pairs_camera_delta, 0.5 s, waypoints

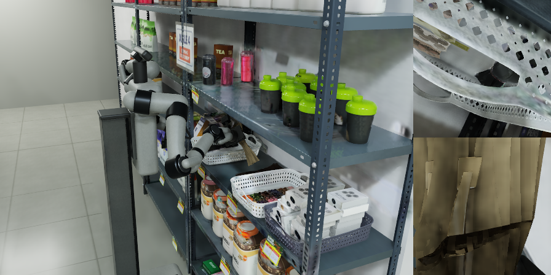R 167 5 1886, 50 15 85, 79 -47 -39, 39. L -114 5 2022, 73 50 46, -59 14 79, 89. Camera 815, 0 -94 -34

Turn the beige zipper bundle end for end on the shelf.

R: position x=+8 y=+0 z=+16 rotation rx=+7.4 ry=+7.6 rz=+19.0 grip=-39
